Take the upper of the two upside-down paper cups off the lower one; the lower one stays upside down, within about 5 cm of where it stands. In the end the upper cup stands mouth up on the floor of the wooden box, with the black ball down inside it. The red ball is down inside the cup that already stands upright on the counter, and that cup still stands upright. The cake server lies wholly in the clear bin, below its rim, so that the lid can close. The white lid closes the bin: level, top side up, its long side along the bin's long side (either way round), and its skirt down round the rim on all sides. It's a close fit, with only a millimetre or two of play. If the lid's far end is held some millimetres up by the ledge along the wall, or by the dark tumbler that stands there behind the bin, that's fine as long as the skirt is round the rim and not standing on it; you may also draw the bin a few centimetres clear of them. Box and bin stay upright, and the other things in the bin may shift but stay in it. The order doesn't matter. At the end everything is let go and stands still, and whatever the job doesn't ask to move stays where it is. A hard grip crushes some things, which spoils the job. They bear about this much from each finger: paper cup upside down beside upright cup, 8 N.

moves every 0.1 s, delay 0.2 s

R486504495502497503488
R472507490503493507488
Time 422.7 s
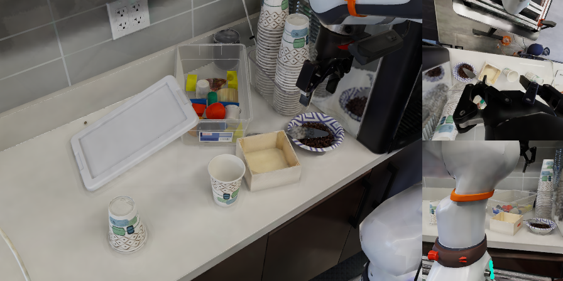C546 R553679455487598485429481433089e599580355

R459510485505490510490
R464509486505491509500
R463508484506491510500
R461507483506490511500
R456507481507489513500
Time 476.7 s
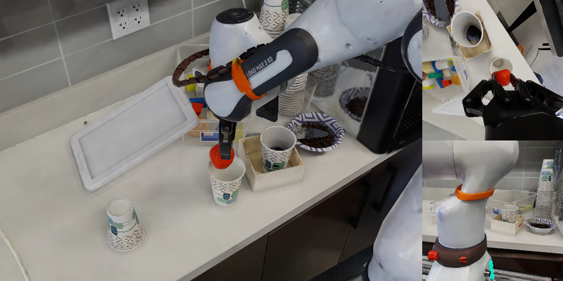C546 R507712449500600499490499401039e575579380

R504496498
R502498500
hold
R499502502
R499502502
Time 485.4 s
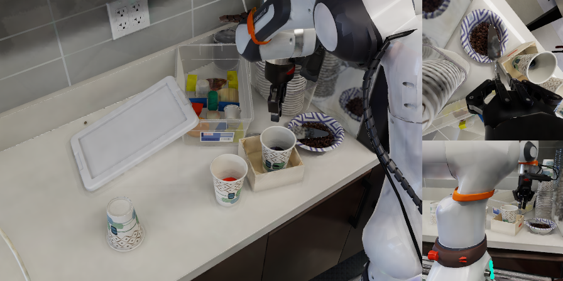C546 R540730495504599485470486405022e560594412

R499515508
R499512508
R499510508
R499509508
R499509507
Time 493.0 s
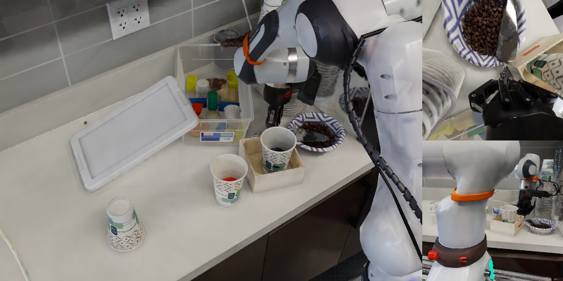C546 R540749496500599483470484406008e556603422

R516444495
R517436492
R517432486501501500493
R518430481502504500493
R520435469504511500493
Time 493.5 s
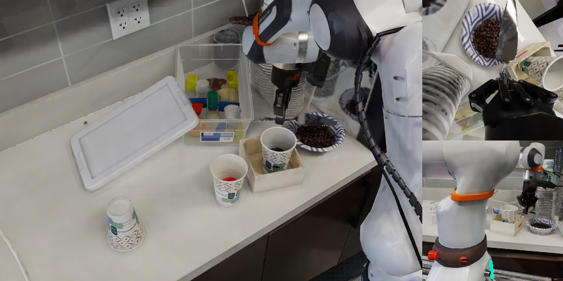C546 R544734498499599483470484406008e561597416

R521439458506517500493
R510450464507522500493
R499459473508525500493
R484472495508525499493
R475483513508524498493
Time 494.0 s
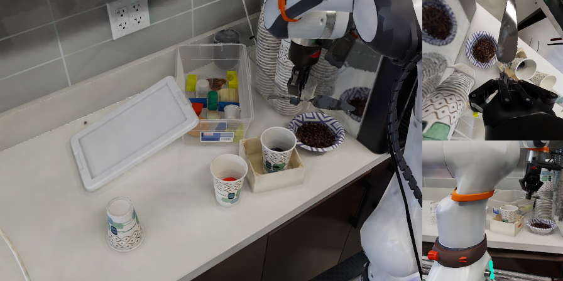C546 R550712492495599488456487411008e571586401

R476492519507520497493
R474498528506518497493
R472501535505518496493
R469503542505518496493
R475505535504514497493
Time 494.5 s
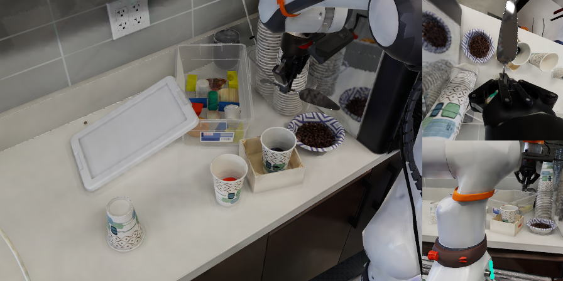C546 R542705495493600496435492425008e573583396

R473507536504514497493
R470507538504515498493
R465506542505518498493
R471506534504514498493
R469508534505515499493
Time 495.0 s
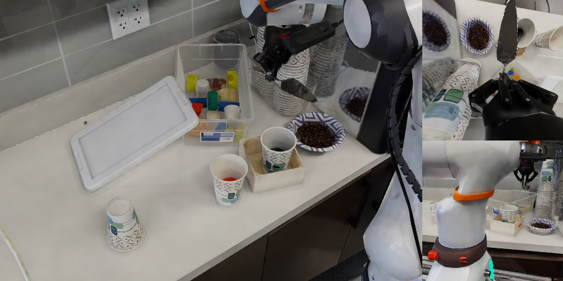C546 R534705506495600500423496437008e566587402

R467509535505517499493
R467509535506517500493
R462511536507520500493
R459513537508522500493
R466512530507518500493
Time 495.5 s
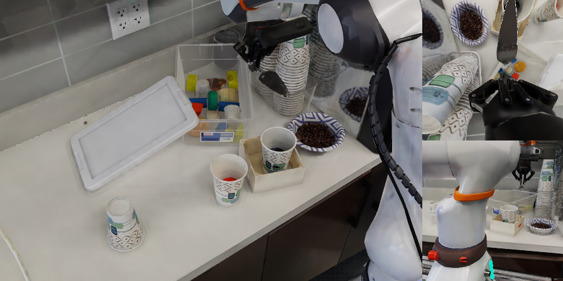C546 R524706516496600505412499452008e559592409

R465514529508520500493
R465515529509522501493
R462519530511525502493
R459524530512526502493
R469521523509519501493
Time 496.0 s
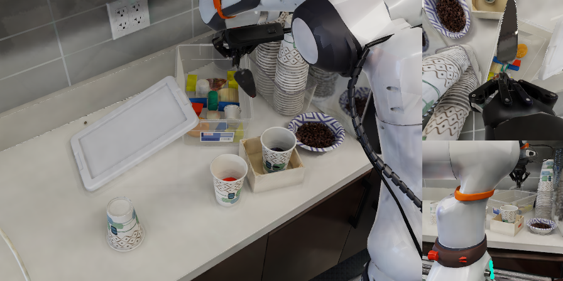C546 R512709525497599513403500474008e551599413

R478530517507513500493
R486537514505509500493
R492537512505507500493
R494543510504505500493
R494545508503504500493
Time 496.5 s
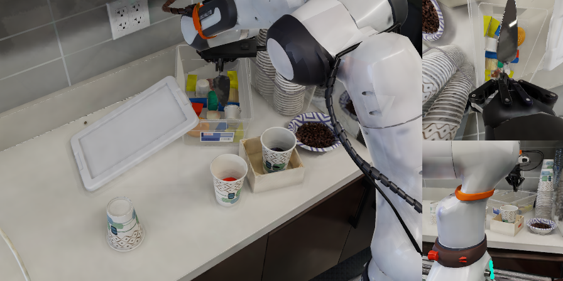C546 R503718530499598521400500492008e543606416

R493542506503503501493
R492539506503502501493
R493533506503501501493
R493528506
R494522506
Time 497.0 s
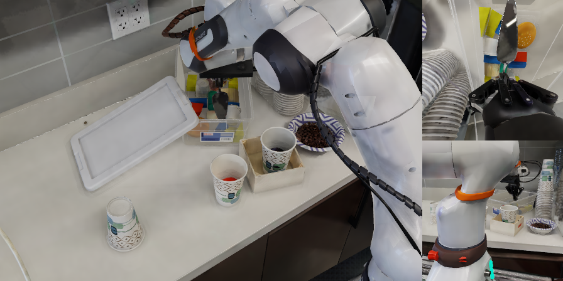C546 R503733531500598522400501495008e539613420

R494518505
R494515505
R494514504
R494513504
R494513504
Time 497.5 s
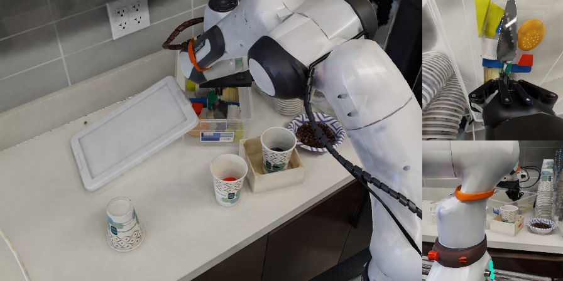C546 R503740531500597522400501495008e537618422

R494514504
R494511504
R494508504
R494505504
R494503504
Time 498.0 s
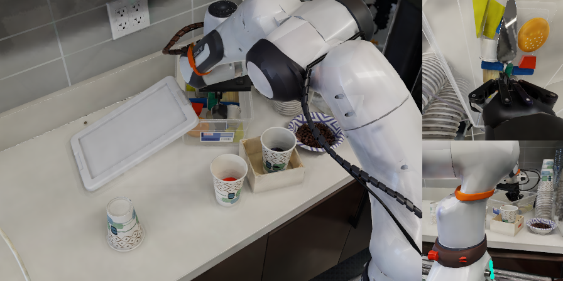C546 R503744531500597523400501495008e537620423

R496503503
R497503501
R499502501
hold
hold
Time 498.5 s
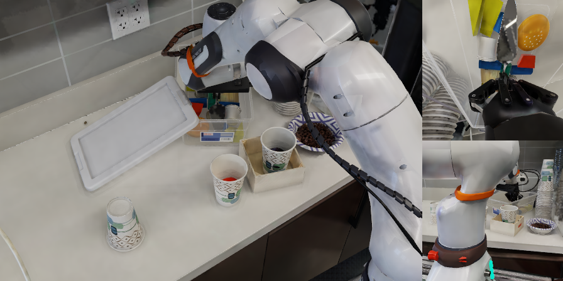C546 R501744532499597524400500495008e537621423

R501502500
hold
hold
R501500499500500500521
R501500500500500500521
R501492500500500500520
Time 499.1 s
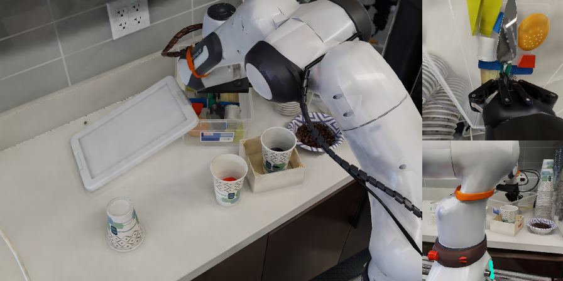C546 R501745533499597524400500496008e537621424

R501485499499500500510
R500461498
R500438497
R498423488497496498508
R495416478496491495508
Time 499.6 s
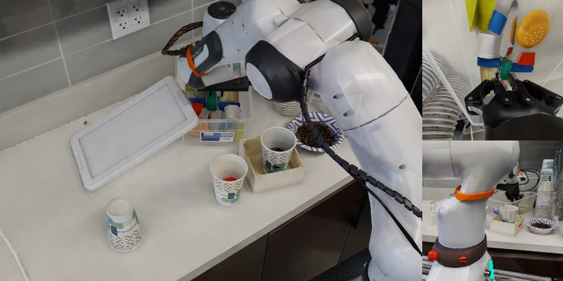C546 R501742534498597526400499496028e537620423

R490431466494484492506
R488450458493478490500
R488468454493475489500
R489479453493473488500
R489482453493472488500
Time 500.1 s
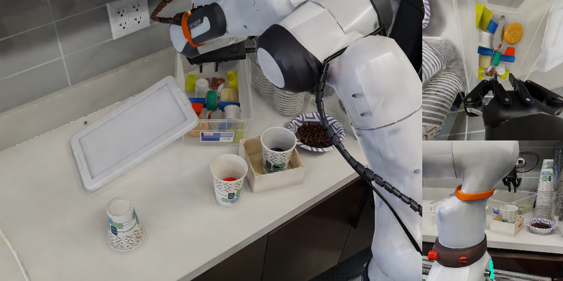C546 R494719531499597523402503482036e540609416

R489481454493472488500
R489480455493472488500
R489478455493472488500
R489479456493472488500
R489480457493472488500
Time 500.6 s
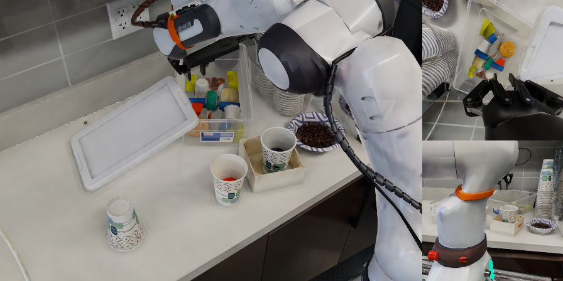C546 R486715519505598518413513452036e540605412

R489482458493472488500
R489483460493472488500
R489484461494472487500
R489485462494472487500
R488487463494472487500
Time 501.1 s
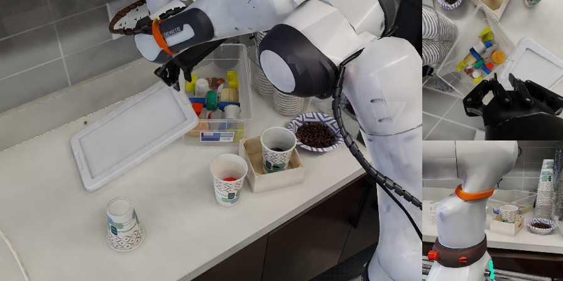C546 R478712506511598514436518425036e539603408

R488489463494472488500
R488491465494472488500
R489492466495472487500
R489494467495472487500
R488497468495472487500
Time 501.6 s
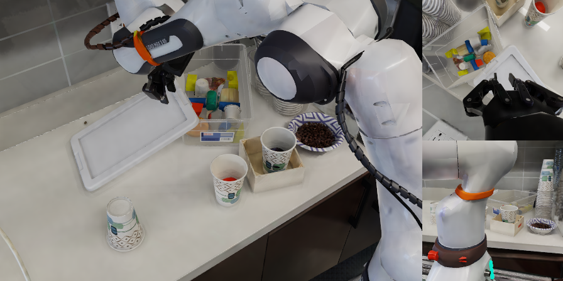C546 R470711493518598512466518408036e536603405

R487500468495472487500
R486502470496472487500
R486503471496473487500
R486503472496473487500
R486504473496473487500
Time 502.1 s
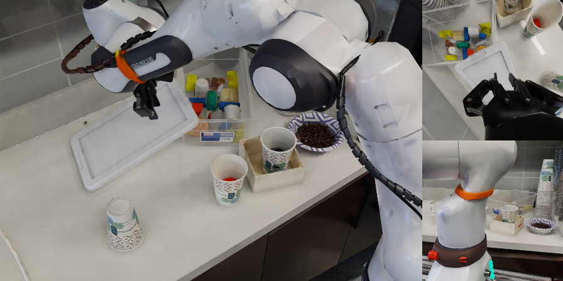C546 R463713480525596514501514401036e533604402

R487503475496474487500
R492501482497480489500
R499504490499485491500
R505506497500489493500
R509508500500492494500
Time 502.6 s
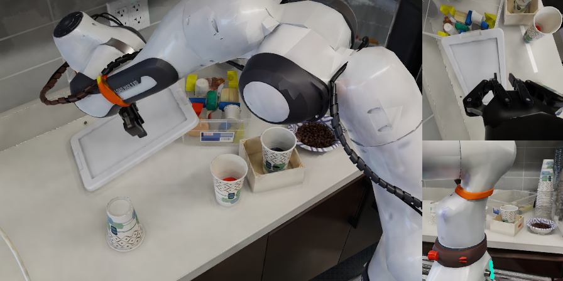C546 R455717470530594516530507405036e529607399

R509507500500493495500
R507506500500494496500
R506504500501494497500
R506504500501495497500
R506504500501495497500
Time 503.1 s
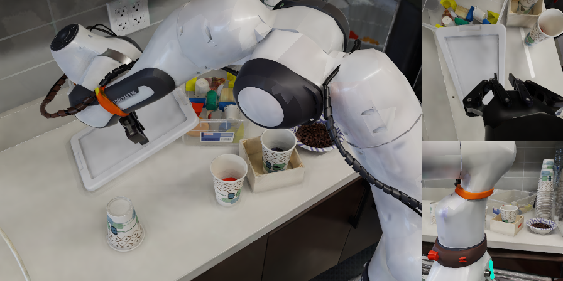C546 R456722469533593517537504407036e527609400

R507504499501495497500
R506501500501495498500
R506498500501496498500
R506495500501497498500
R506494500501497498500
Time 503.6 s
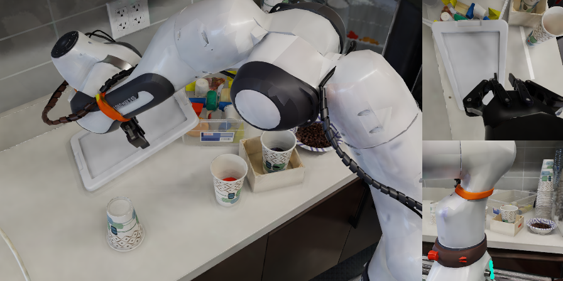C546 R456725469533593518539503408036e526611400

R506494500501497498500
R506494500501497498500
R506494499501498498500
R505495498
R505495497
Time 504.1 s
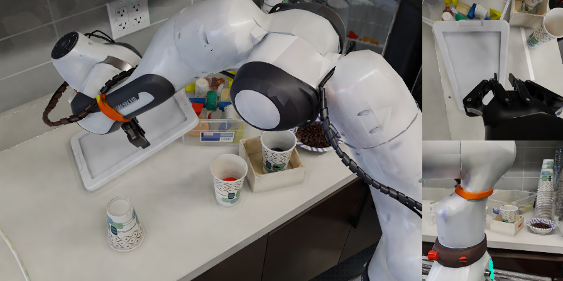C546 R457725469534592519541503409036e526611400

R504495497
R504495498
R503496499
R503498500
hold
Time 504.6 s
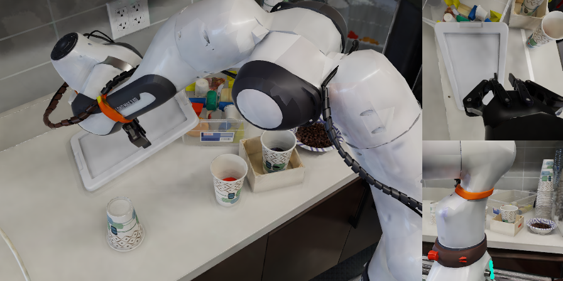C546 R457724469534592519542504409036e526610399

hold
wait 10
R502506501501499500500
R505511501502498500500
R507515502502498500500
R507518503
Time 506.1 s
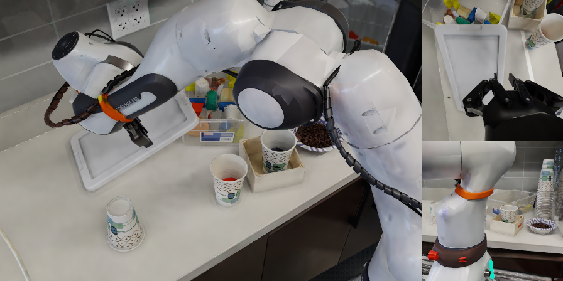C546 R459723469535592519542503409036e527609399

R505519503
R503517504
R502515504
R501514504
R501513504
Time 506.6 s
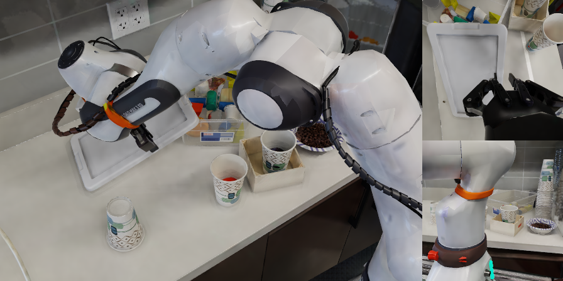C546 R462728469536591520543503410036e526610399

R500513504
R501514505
R500512504
R499510504
R498507503
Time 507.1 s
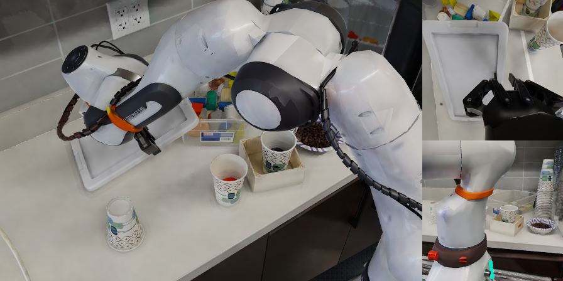C546 R463731469536591520543503410036e526610399

R497506503502500502500
R497506503502500502464
R497506503502500502464
R499506502501501502467
R501506500500501501477
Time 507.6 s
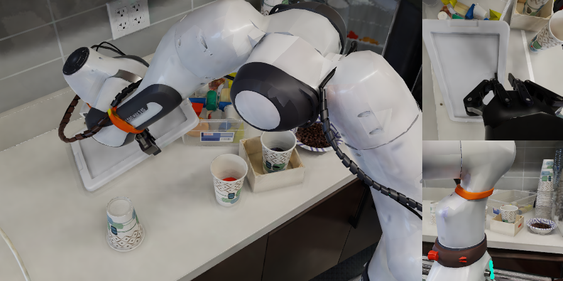C546 R462731470536591521544504410028e526610400

R501506500500501501479
R501506500500500501480
R501506500500500501480
R501506500
R501506500
R501506500
R501506499
R501506500
R501506499
R501506499
R501506499
R501506499
R501506499
R501506499
R501506499
R502495498
R503483496
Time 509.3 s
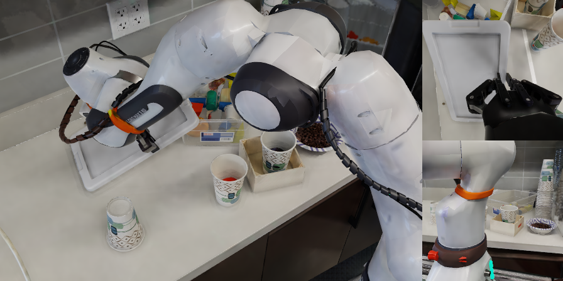C546 R462731470535591522543505410020e526610399

R505469494500503501490
R507456493500507502490
R511450492501514503490
R513450491501520504490
R514457491501525505490
R514464491501527506490
R511472494501527506490
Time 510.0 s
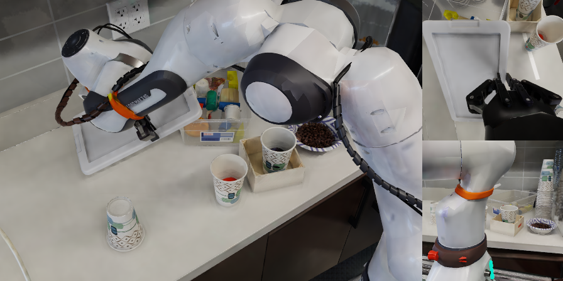C546 R463720471534592521531510406020e530605398

R509477496501528506490
R506481499500528506490
R504484502500528506490
R501486506500527506490
R498487508501527506490
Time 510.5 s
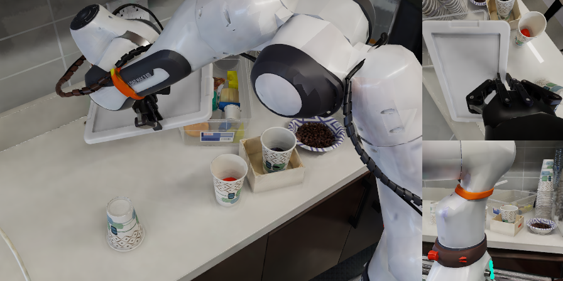C546 R466713472533593514498515401020e533602398

R496489510501528506490
R494491512501528506490
R492494513500528506490
R491497515500527506490
R490499516500527506490
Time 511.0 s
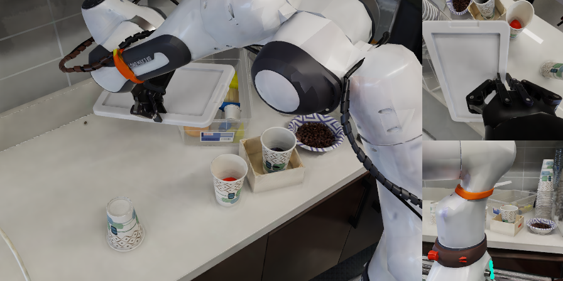C546 R467711476528596507465518408020e534602399

R490500517500527505490
R489500518500527506490
R488500518501527506490
R487500519501527506490
R487500519501527506490
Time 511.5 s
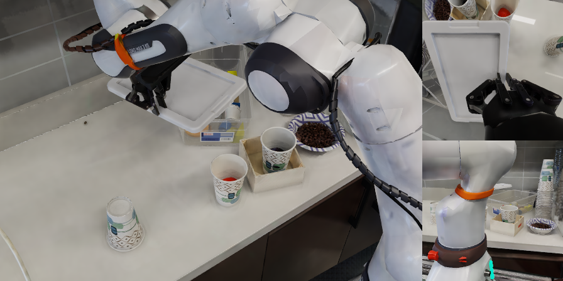C546 R466712483523597502435517426020e533605403

R486501520501527507490
R486502521501527507490
R485502521502527507490
R485502522502526507490
R486501515501518506490
